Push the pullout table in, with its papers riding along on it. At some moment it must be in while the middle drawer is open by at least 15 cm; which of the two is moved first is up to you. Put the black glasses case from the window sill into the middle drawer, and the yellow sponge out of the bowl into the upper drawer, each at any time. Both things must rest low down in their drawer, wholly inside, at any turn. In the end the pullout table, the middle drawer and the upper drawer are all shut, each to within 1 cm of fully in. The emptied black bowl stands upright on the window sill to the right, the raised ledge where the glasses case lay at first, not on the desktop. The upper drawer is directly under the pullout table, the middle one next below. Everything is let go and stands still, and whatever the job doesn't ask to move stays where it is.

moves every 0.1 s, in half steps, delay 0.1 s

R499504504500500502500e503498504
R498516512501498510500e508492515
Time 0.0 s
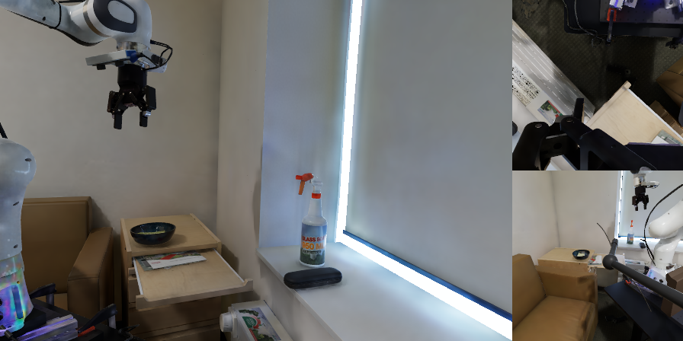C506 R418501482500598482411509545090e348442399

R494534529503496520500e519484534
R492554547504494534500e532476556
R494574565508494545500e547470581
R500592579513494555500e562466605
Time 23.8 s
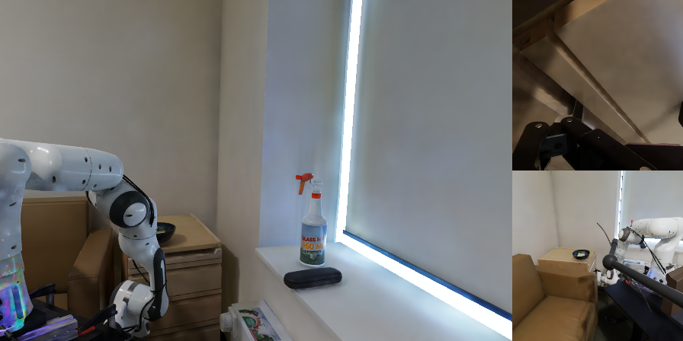C506 R403670595511515598550414508090e404547491

R498476500
R497476504
R493474509506500503500
R492474513506498503500
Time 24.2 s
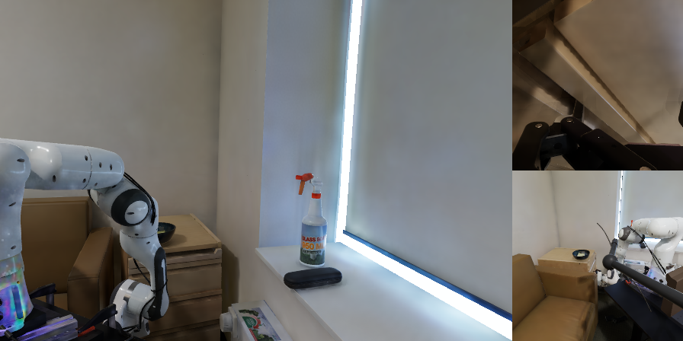C506 R404671594512517598551414509090e406546491

R490474515506498501500
R490474515506498501500
R490474515506498501500
R492476513506498503500
R491476511506498503500
R493476509508498503500
R495476505508498503500
R496476501508498503500
R497476496508498501500
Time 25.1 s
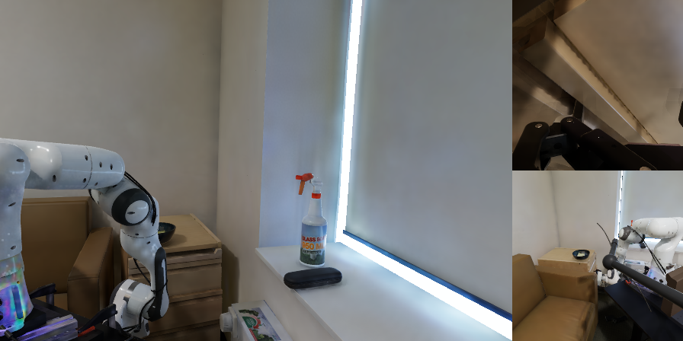C506 R404671593512518598551414509090e406545491

R501476492508498501500
R502476488508496501500
R502476484510494499500
R503474479509490495500
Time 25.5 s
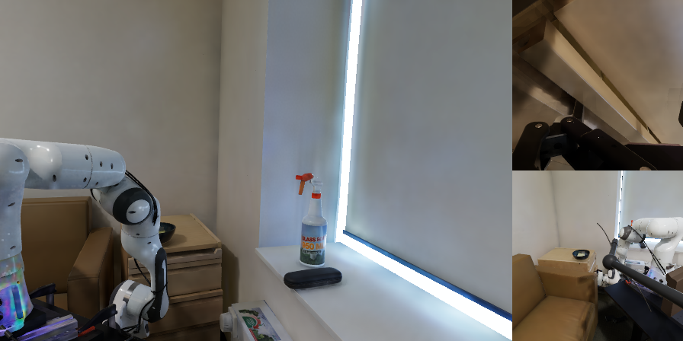C506 R405671591513518597551415509090e408545490

R503472477511486491500
R503472473513482488500
R504470471514480486500
R504470469514478484500
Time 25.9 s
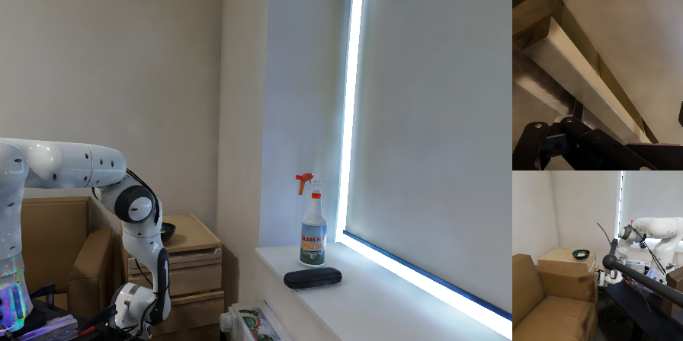C506 R406670586510517598547412510090e409544490

R505470463516476482500
R507470461516476480500
R508470457515474478500e499490504
R508470457513474478500e497488506
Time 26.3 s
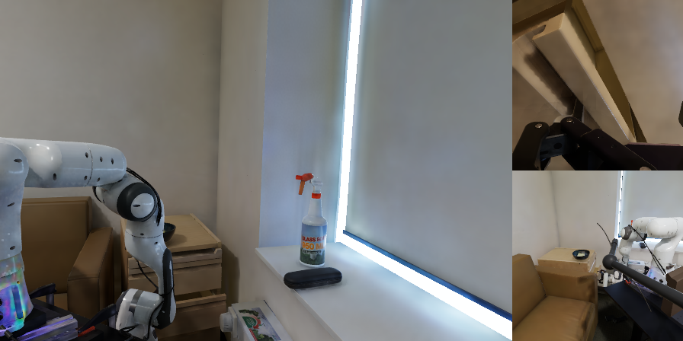C506 R408669580502513599538408511090e411543489

R508470457513474476500
R507472461511472476500
R507472463511472476500
R507472463511472474500
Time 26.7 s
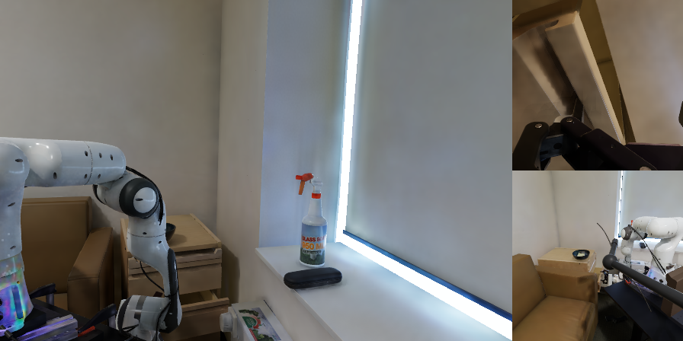C506 R410669572494511599528405512090e412542489

R507472461513472474500
R509472461513472474500
R509472459513472476500
R509472459513472476500
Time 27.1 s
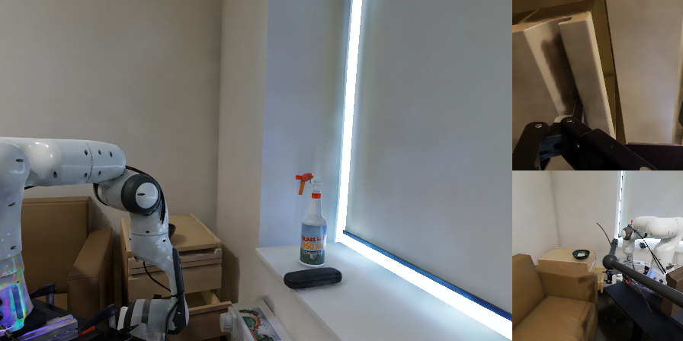C506 R411668565485511598516402513090e412541488

R511472458515472476500
R511474458515472476500
R513474458514472480500
R515474458514472484500
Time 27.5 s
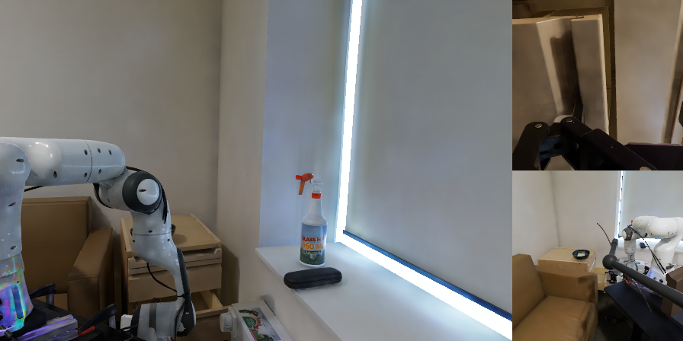C506 R413668557476511596505401513090e414541487

R517474459513478488500
R519474461513484492500e519506479
R515474474513488494500e521506479
R514474480514490496500
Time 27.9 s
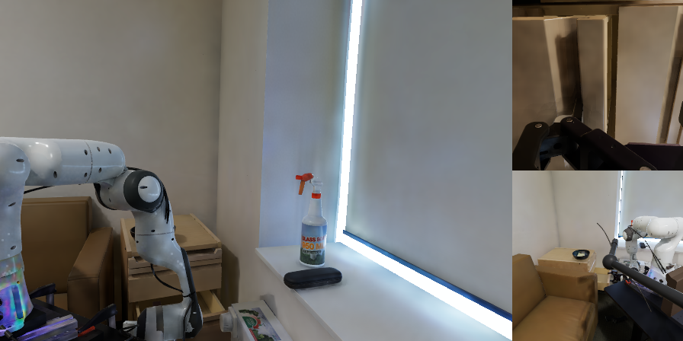C506 R415668550470513594500401513090e415541486

R514474482514492496500
R512482486514492496500
R511488491514492496500
R509494493514492496500
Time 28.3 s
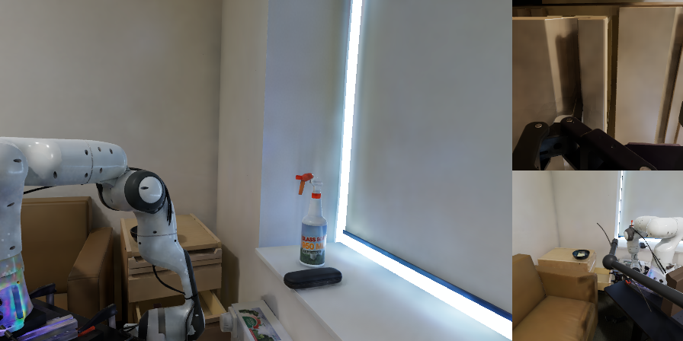C506 R416668547469513594500401513090e417541485

R507494495514492496500e513526476
R508500497514492496500e514532472
R508506497514492496500
R506512499514492496500
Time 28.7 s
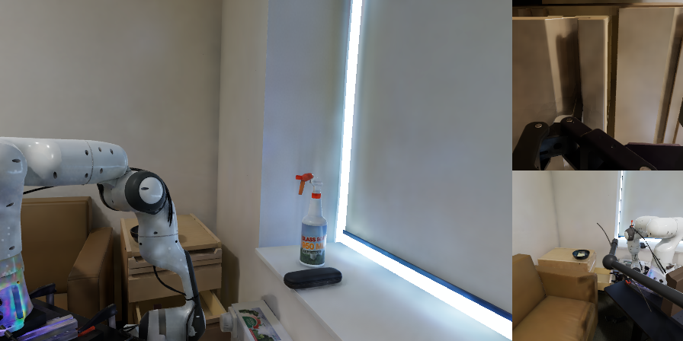C506 R416668546469512594500401513090e418541484

R506514503512492496500
R504514503512492496500
R504514503511494494500
R504514503511494494500
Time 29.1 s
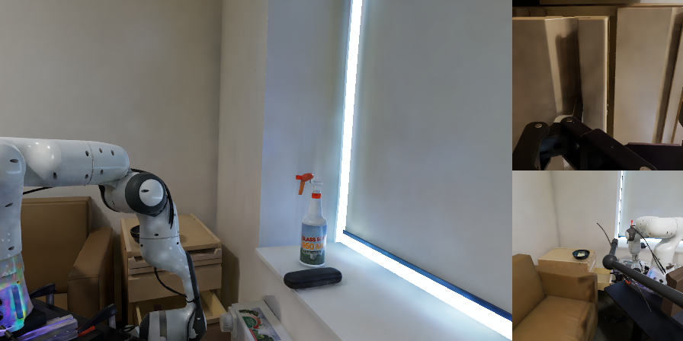C506 R417668546469511594500401512090e419541482

R504514503511494494500
R504514503511494494500
R504516503509494495500
R505516505505494495500
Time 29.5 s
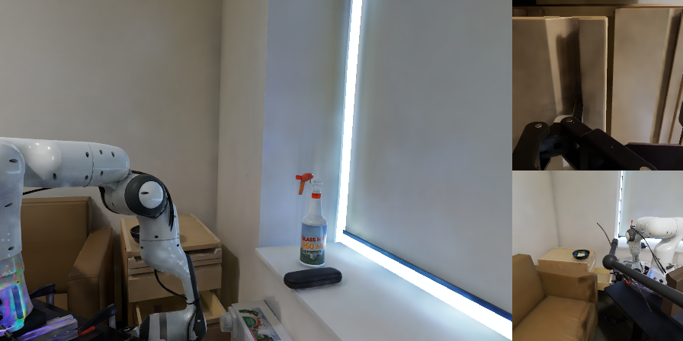C506 R417667545469508595500400509090e419543481

R505516507503494496500
R505518509499496494500
R507518509497498494500
R505518509495498495500
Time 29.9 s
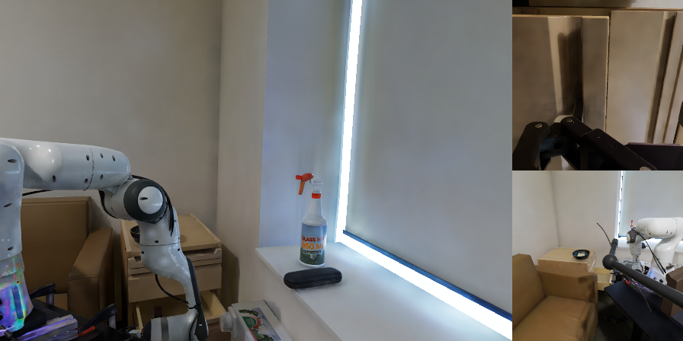C506 R417667545467505594500400505090e419546480

R501516506496498497500
R499516504
R497514504
R496510503
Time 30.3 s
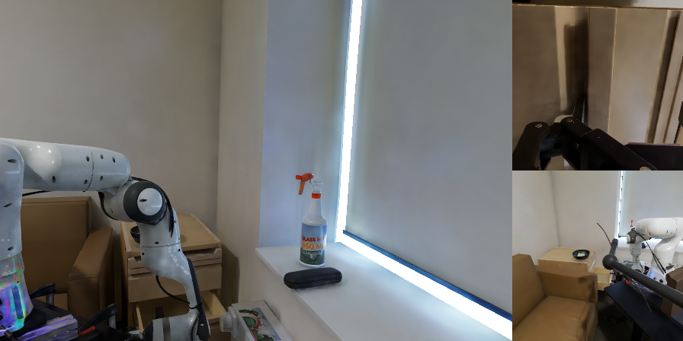C506 R418668546466505594498400505090e419547479

R496506503
R496502501
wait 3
R499506496
R503510490
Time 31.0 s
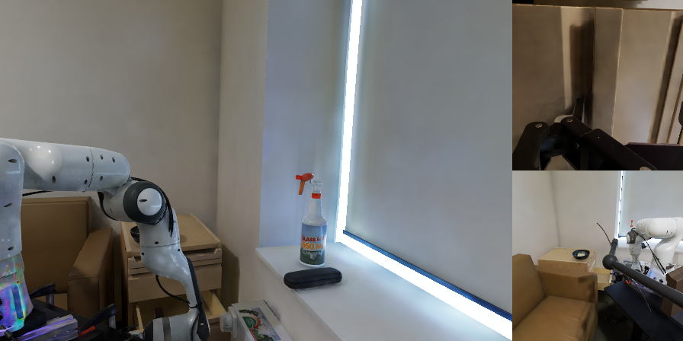C506 R417669546466506594498400506090e419547480

R506516483494502499500
R509520475490502497500
R512524468481502494500
R517528459471502492500e513458508
R522530449460502487500e513430519
R526532438449502482500
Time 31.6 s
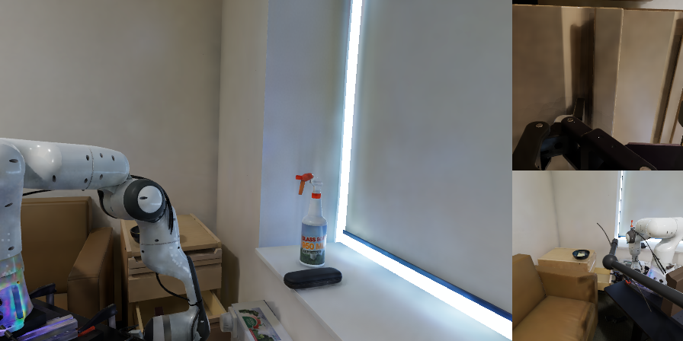C506 R418670546466510593496401510089e418544481

R527522432443502479500
R522504435441502480500
R514460452447502481500
R509428464447502483500
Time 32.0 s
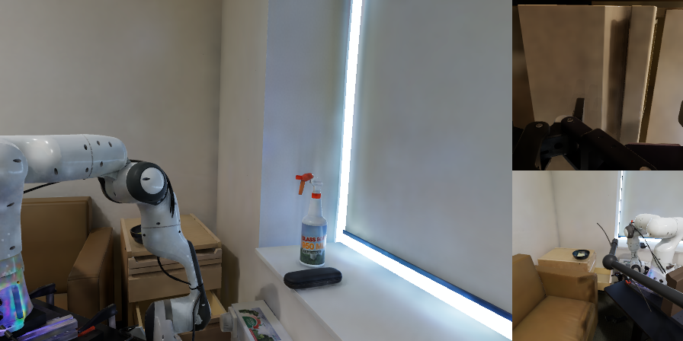C506 R421676539468538587487408536089e417533486

R507398475447504483500
R503378479449504482500
R534372469458504485500
R567374457468504488500
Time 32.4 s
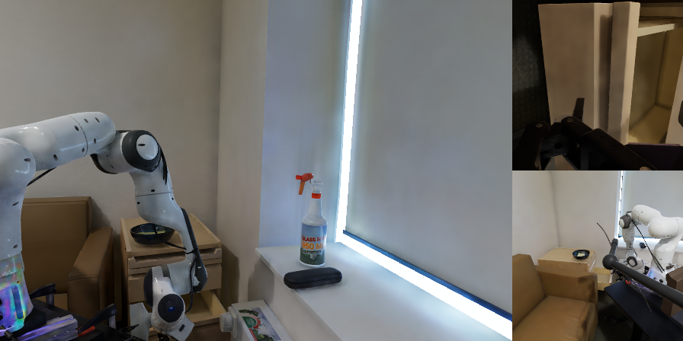C506 R423668537473563573477422559089e409513494

R600380445475506491500
R618390434479506493500
R624394433479504493500
R621398438479502493500
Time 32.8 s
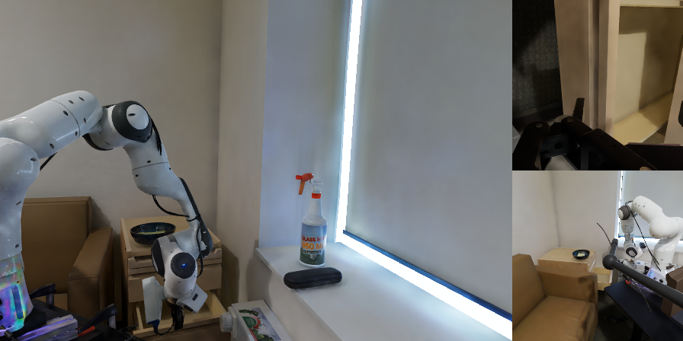C506 R438653533479575563473434570089e404496495

R615400442479502493500
R612402447479502493500
R610404449477502491500
R612406449477500491500
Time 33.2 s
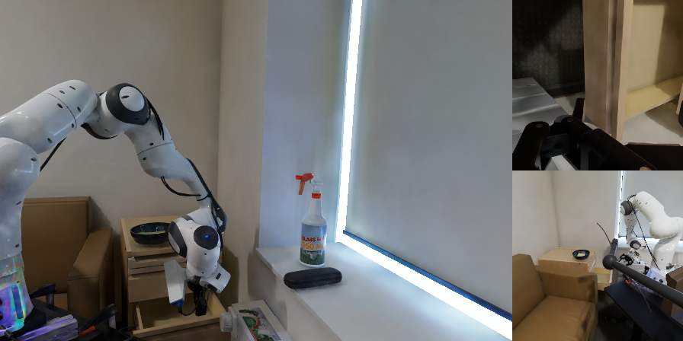C506 R457640526484583554470444577089e404487491

R615408451477500491500e504452469
R619410450477500491500e508460471
R622412450479502491500
R624414447479502491500
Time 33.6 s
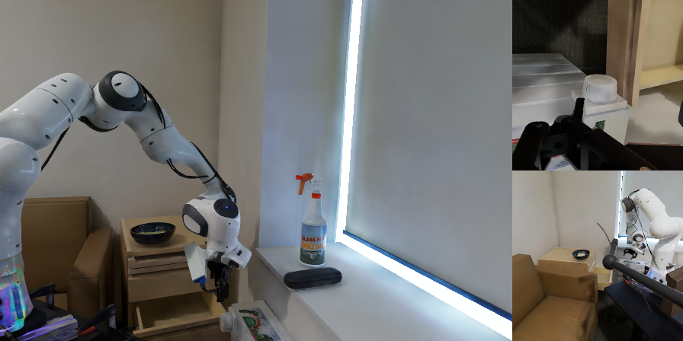C506 R475627520490590543466456583089e403481489

R624414447477502491500
R622416446477502491500
R622418448477500493500
R620420446477500493500
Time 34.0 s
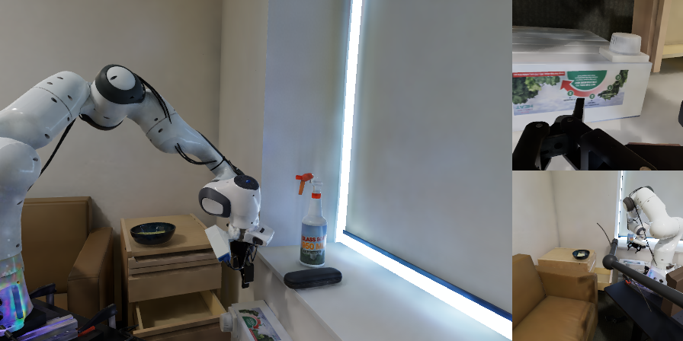C506 R495614515497594533464468588089e404479487

R622424444475500495500
R623430439475500495500
R627434437473500495500
R631438434473500495500
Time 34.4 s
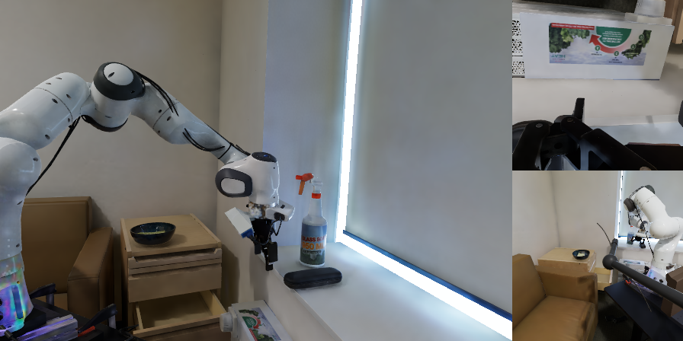C506 R512599510504597523463480591089e405479486

R632440432473502495500
R634442430473502495500
R616454434476502499500
R601464438478500501500
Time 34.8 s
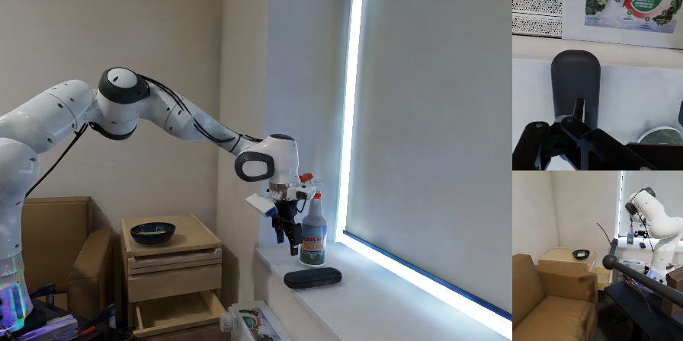C506 R530587505510599512462492592089e410484485

R568486447482500502500
R542500454486502504500
R523510459489502506500
R513512460491502507500
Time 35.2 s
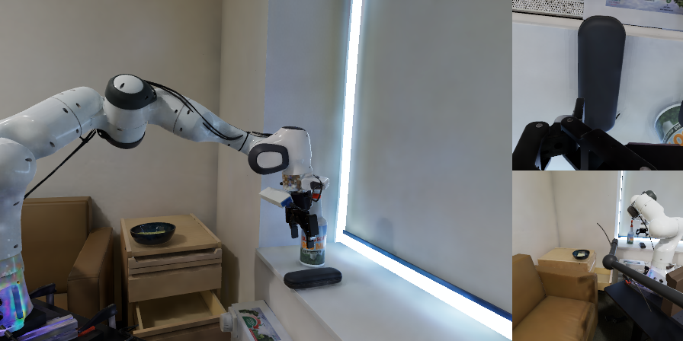C506 R539583503513599507462498593089e416488483

R509510461493502507500
R508506457493502507500
R509502462495502507500
R507500475
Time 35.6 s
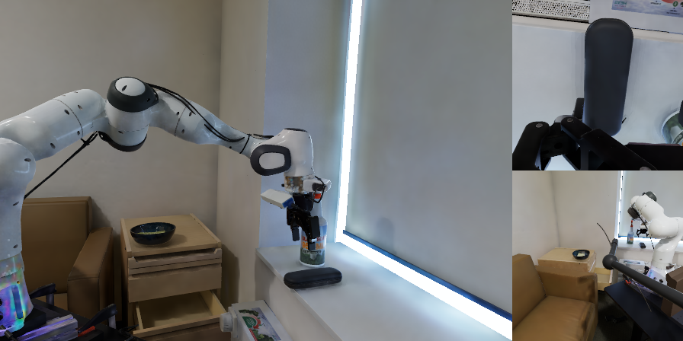C506 R540584500511599504462500593089e417490482

R503500492
hold
R497502508
R495504509
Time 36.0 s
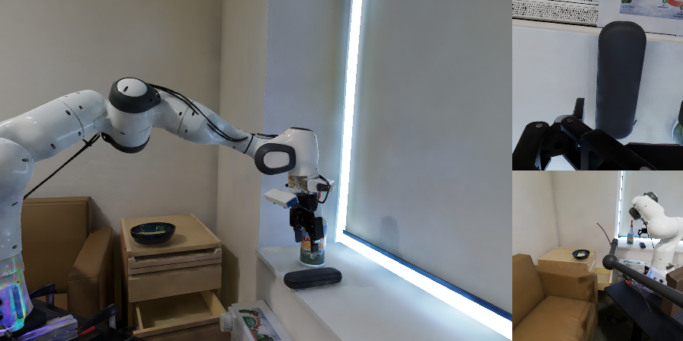C506 R541584497509600503463500593089e419491481

R497502504
R496502503
hold
hold
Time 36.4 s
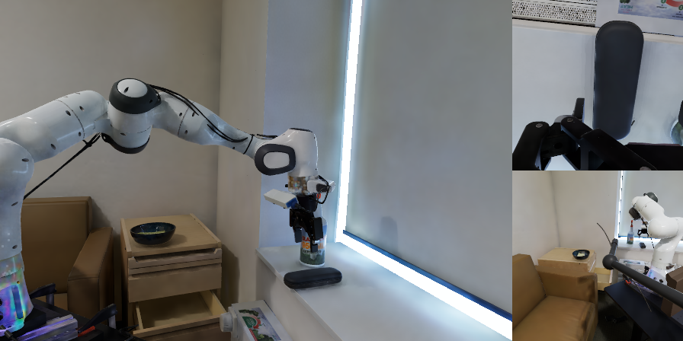C506 R541585498509600503463500593089e419491481

R502522498
R505544495502502500500
R509566493
R517580492502504498500
R523586493503504496500
R526584499503504496500
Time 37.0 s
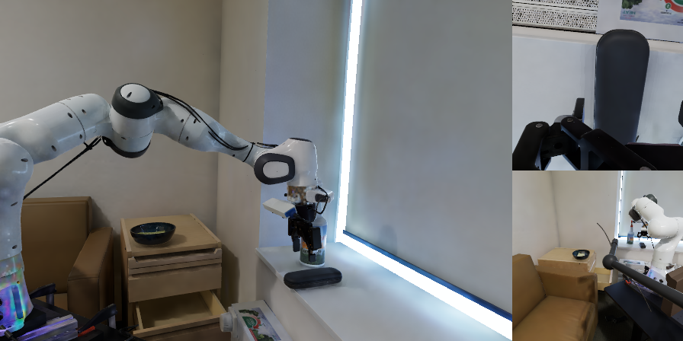C506 R540593497507600502463501593089e420495481

R527576505505502495500
R527566507505502495500
R527554509505500495500
R527544509505500495500
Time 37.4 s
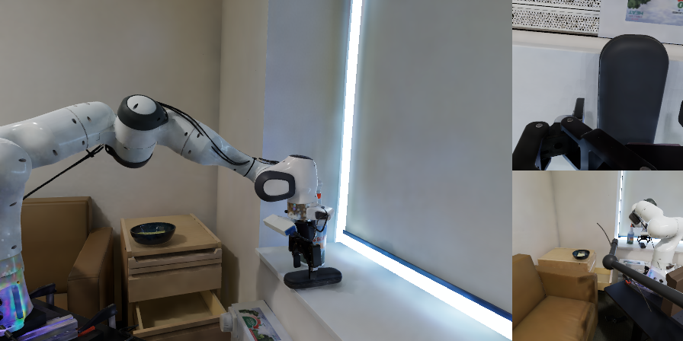C506 R541605496507600501464502593089e422501481

R525528509505502495500
R521516507507502495500
R519506508507502495460
R517502506507502495460
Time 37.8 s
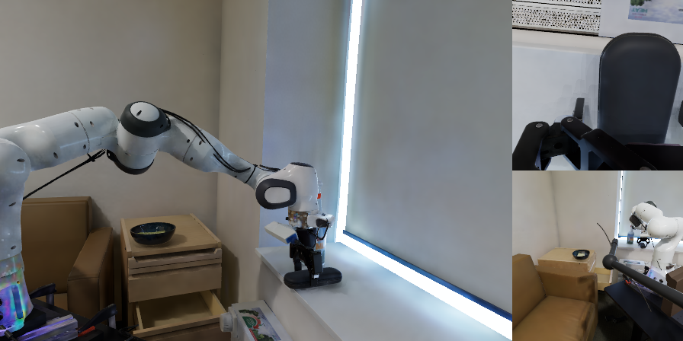C506 R542609497508600501464502593088e424505481

R517500506506500497460
R517500504506500497460
R514502502506500497460
R508504501504500497460
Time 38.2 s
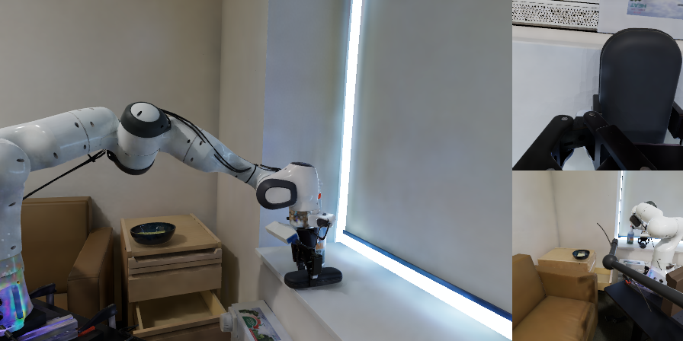C506 R543609497509600502465501594061e424505480

R506504501502498498460
R502504502500498500460
hold
hold
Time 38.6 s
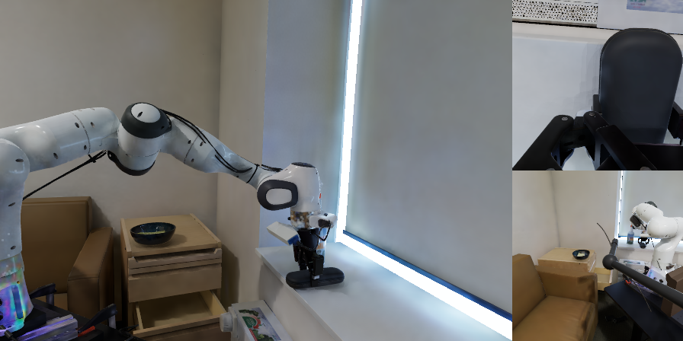C506 R544609497510599503465500594061e425506480

R498504498
R496504499
R490472499
R484442500
R448410505
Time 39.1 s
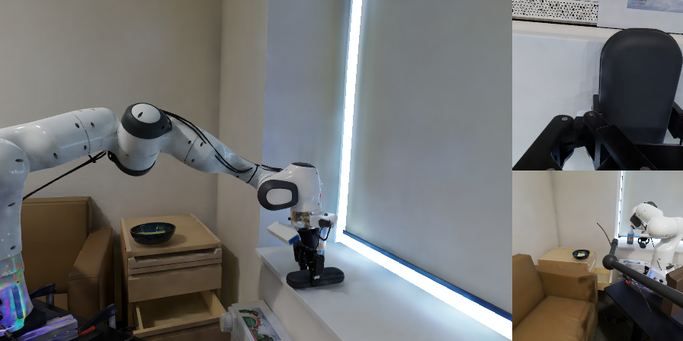C506 R544609498510599504464500593061e424505480

R412382507
R370370511
R378398506
R359408500501502506490
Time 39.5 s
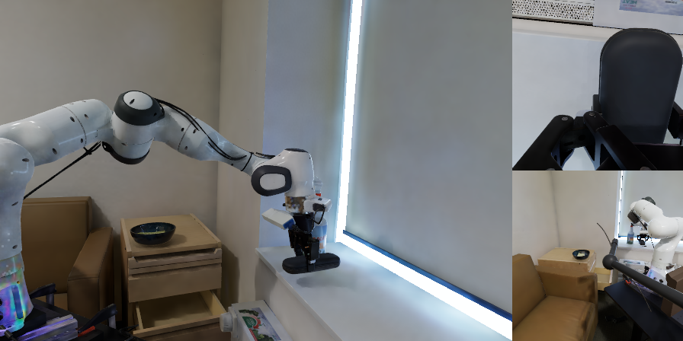C506 R539596501512599503463501593061e418497484

R349414490501502506490
R376434480
R365426485
R355418487
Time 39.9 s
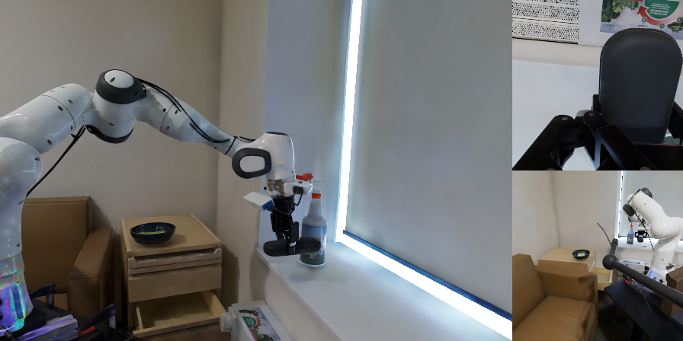C506 R525586503511599503463501593061e404483489

R339406489
R365426489
R370434491503504506490
R375442486503506506490
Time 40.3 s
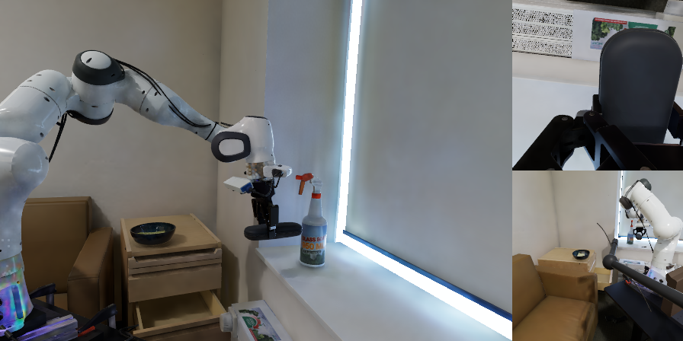C506 R510575505512599502462502592061e390472489

R403458481503508506490
R427472481503508506490
R449488480503506506490
R465494476503506504490
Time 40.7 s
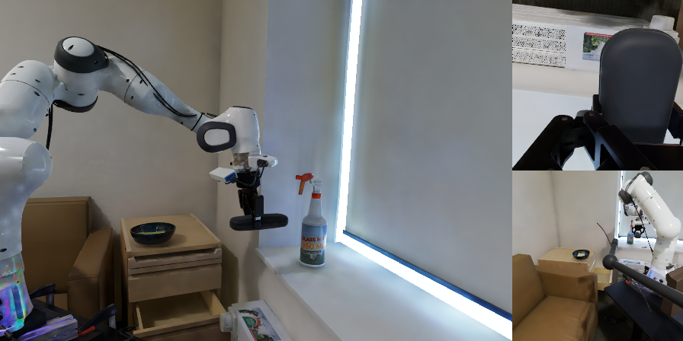C506 R501570506511599503462502592061e382465487

R471494478503506504490
R471492482503506504490
R472490488503506504490
R479490495
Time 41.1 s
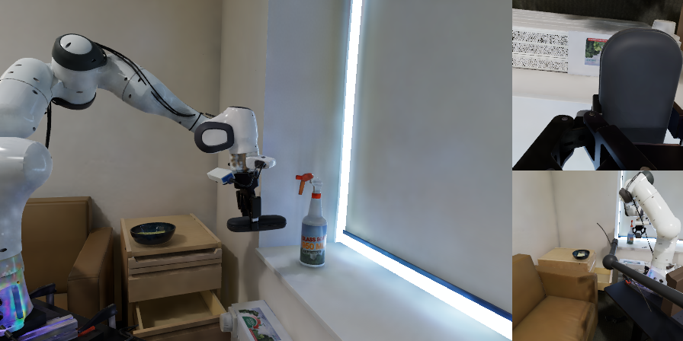C506 R499570503510599502463502593061e381463486

R486492500
R494496501
hold
R506502499
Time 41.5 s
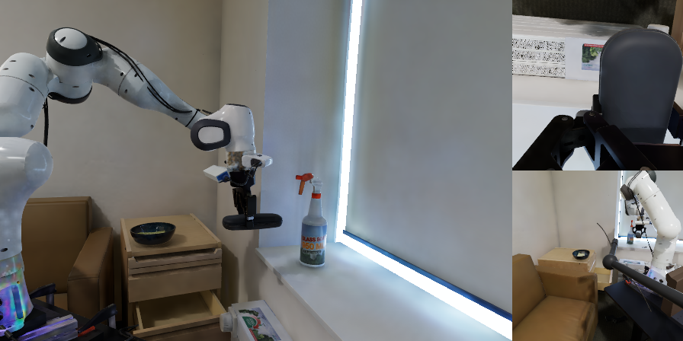C506 R496569503509599504465499594061e380460483

R506502499
R506502499
R506502499
R506502499
R506502499
R506502499
R506502499
R504508503496500499490e503510510
R502526512492500497490e504516516
R498552529485500496490e507526523
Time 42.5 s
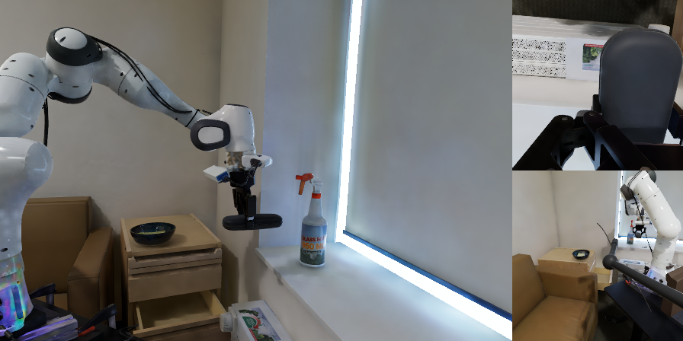C506 R496569503510599503465500594061e380460483

R488584548479500495490e512540533
R481618567475500493490e518554544
R470648583475498491490e525568551
R458674598476496489490e529580555
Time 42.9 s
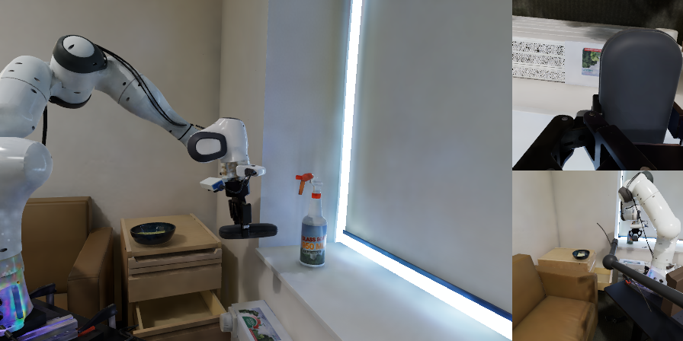C506 R492580510513599494465510593061e380465487

R438692611482494488490e531588554
R412706627489494491490e533592552
R383710638499494494490e534594546
R356706648508494499490e535592540
